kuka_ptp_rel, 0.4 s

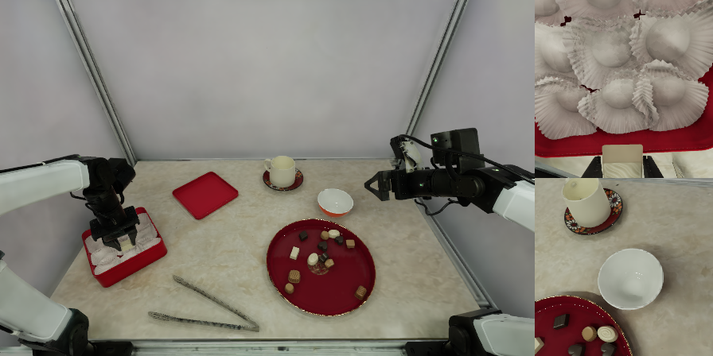R joints 11 63 54 -30 -14 2, 323 -293 237, 69 38 -62, 35 -92 -17, 90. L joints -6 87 61 -66 0 -39, 244 378 98, -3 1 -100, 55 -83 -3, 27. Camera -166 0 666, 77 0 -64, 0 -100 -1

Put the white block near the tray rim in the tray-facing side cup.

L: PTP_REL {A1 0.58, A2 0.39, A3 -0.32, A4 0.63, A5 -0.43, A6 -0.44}
L: GRIP(23.2)
